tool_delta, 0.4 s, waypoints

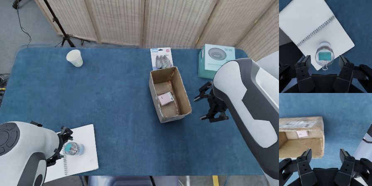R 242 604 168, -33 94 -7, 20 0 -98, 60. L -274 686 33, 0 100 0, 40 0 92, 60. Camera 863, 2 94 35, 100 -2 0

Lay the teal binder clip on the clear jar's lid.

R500500500500500500501 L533499428500500500499
